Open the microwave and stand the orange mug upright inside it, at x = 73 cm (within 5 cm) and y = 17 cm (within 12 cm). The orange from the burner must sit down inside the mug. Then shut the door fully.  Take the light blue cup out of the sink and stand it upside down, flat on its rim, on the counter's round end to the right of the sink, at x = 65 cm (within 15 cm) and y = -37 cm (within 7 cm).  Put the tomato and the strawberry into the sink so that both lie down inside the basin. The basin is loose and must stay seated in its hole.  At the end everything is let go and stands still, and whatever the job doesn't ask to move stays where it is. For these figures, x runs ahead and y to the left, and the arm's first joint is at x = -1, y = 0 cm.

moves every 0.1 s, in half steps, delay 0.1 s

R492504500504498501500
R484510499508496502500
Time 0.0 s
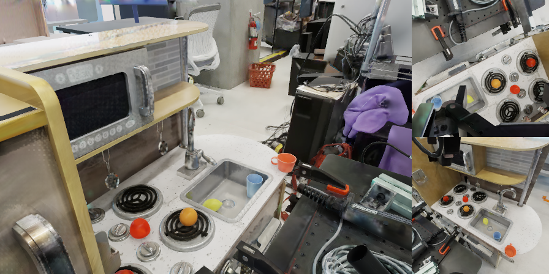C529 R533513381492592462418472450088e600418309

R459522498515492506495
R440536497522486511495
R425548492530482513491
R422554489531480514495
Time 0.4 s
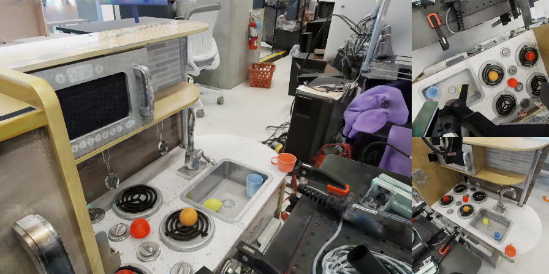C529 R525516382490595470421474444082e599418308

R433548488530482513500
R436546491530480513494
R437546494532480512494
R445544496530480511500
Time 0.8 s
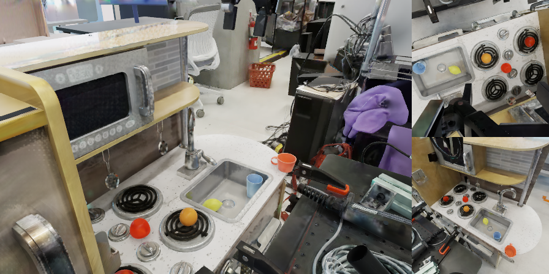C529 R512523381485597483428477435071e597418307

R439546494532480512495
R435548495534480512495
R440546497530480511500
R437548496532480512495
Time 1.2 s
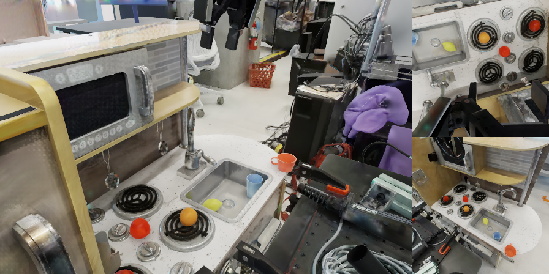C529 R502528381480598495434483427066e595418307

R438546498530480511495
R444542498531482509500
R463532497521486506500
R470526497519488506500
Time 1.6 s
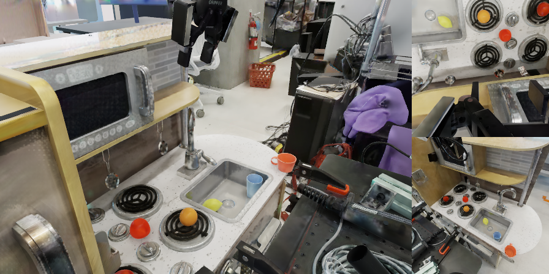C529 R492534380474596507441490420061e590419308

R475520501517490505500
R475518499515490505500
R478518498513492504500
R482516497511492503500
